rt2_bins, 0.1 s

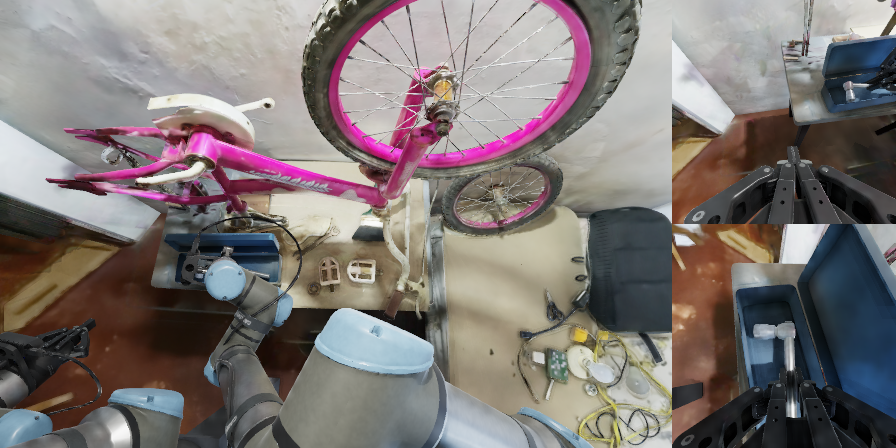R 466 328 36, 22 41 -88, 97 -17 17, 13. L 295 592 143, 61 -8 -79, -13 -99 0, 0. Camera 348 -30 923, 28 3 -96, 4 -100 -2

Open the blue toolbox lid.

0 128 128 128 128 128 128 179 128 128 128 128 128 128 254
